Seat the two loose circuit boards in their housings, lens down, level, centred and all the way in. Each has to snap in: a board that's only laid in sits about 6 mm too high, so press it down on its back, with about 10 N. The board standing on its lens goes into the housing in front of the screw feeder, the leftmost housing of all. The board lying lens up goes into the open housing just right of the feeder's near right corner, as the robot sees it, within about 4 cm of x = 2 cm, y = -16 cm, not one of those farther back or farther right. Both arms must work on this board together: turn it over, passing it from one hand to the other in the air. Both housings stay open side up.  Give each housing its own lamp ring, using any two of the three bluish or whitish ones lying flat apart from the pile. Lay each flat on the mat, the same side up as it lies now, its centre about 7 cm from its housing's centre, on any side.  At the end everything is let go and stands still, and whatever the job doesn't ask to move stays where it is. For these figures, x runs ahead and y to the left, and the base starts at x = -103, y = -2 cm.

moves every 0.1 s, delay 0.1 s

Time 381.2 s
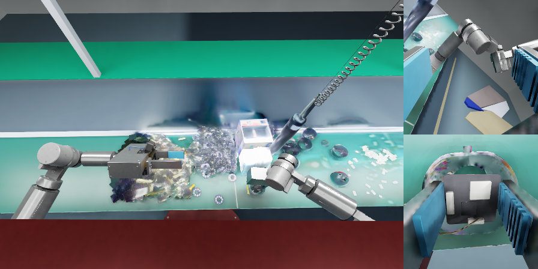C560 R564700297500600500600500491037e606621249 L487618297600500499499430429058e391624237 E500560

R500502500500499500514
R500500500500499500505
hold
hold
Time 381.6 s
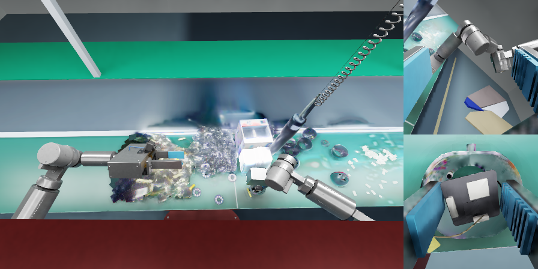C560 R564701297500600500600500493042e606621249 L487618297600500499499430429058e391624237 E500560

hold
R500492499
R500485498
R500490499
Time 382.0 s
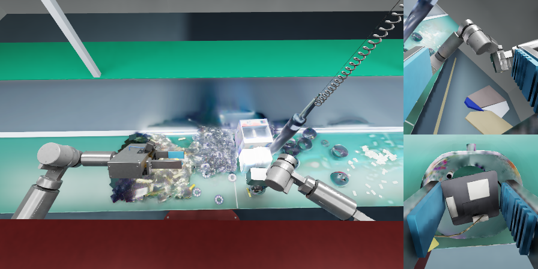C560 R564699297500600500600500494041e607621249 L487618297600500499499430429058e391624237 E500560

R501497500
hold
hold
hold
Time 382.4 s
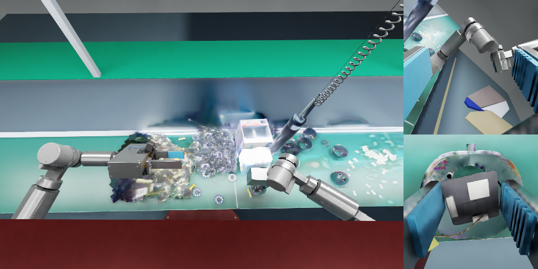C560 R564697296500600500600500494041e607621249 L487618297600500499499430429058e391624237 E500560

hold
R500500500500501500460
R500500500500501500460
R500500500500500500481
hold
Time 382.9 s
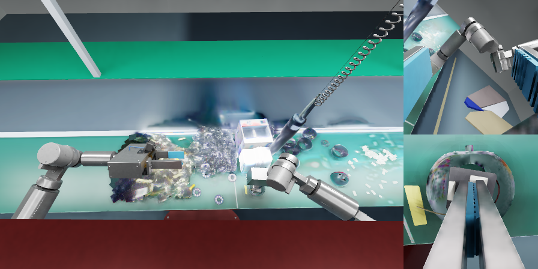C560 R564697296500600500600500493000e607621249 L487618297600500499499430429058e391624237 E500560

hold
hold
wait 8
R500502500
R499503499
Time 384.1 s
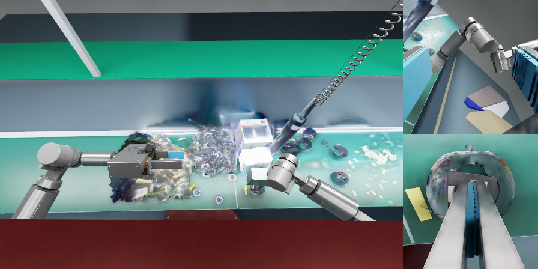C560 R564697296500600500600500493000e607621249 L487618297600500499499430429058e391624237 E500560

R499503499
R499503499
R499504499
R499504499
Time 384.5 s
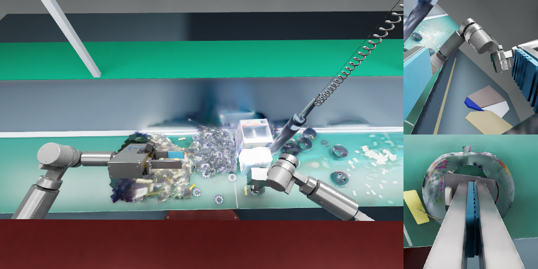C560 R564699296500600500600500492000e607621249 L487618297600500499499430429058e391624237 E500560

R500503500
R500502500
R500502500
R500503500
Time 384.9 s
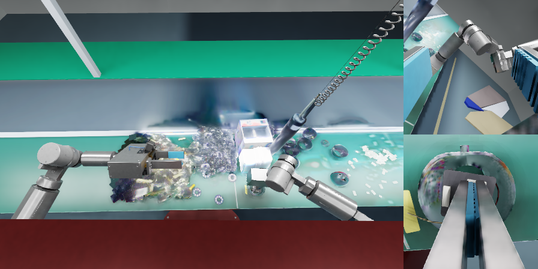C560 R564700296500600500600500492000e607621249 L487618297600500499499430429058e391624237 E500560

R500502500
R500501500
R500501500
R500501500
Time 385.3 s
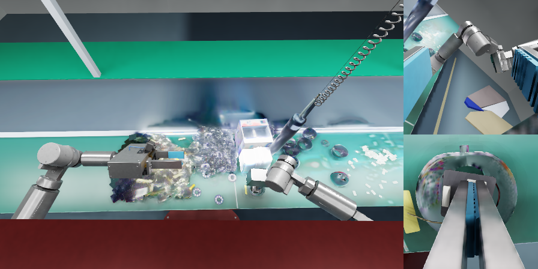C560 R564701296500600500600500492000e607621249 L487618297600500499499430429058e391624237 E500560

R500501500
hold
R500501500
R500502500
hold
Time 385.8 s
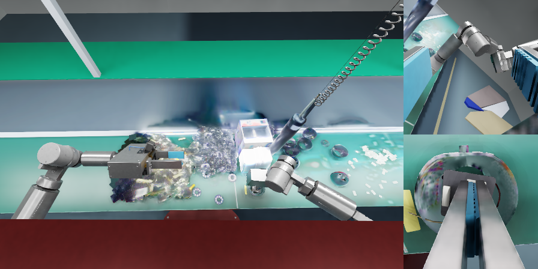C560 R564701296500600500600500492000e607621249 L487618297600500499499430429058e391624237 E500560

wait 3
R500499500
R500498499
hold
R500485500
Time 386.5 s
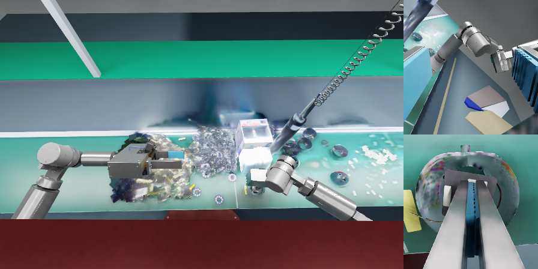C560 R564701296500600500600500492000e607621249 L487618297600500499499430429058e391624237 E500560

R500470500
R500458500500500500540
R501450501500500500540
R501470501500500500529
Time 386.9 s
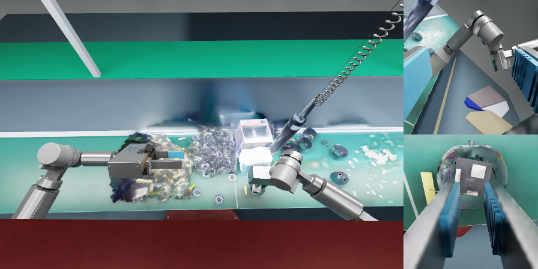C560 R563687295500600500600500493029e607621250 L487618297600500499499430429058e391624237 E500560

R500493501500500500508
hold
hold
hold
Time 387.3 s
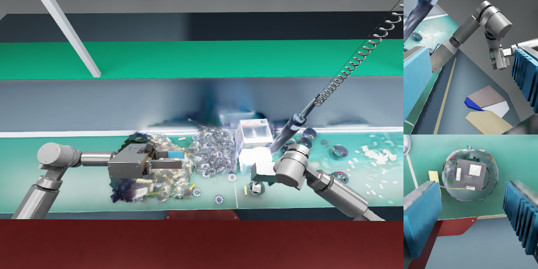C560 R564682296500600500600500493047e607620252 L487618297600500499499430429058e391624237 E500560

R496502502e497500501
R487508506e490500506
R476515510499500501500e482499511
R468519514e474498515
R463521517499499501500e468497517
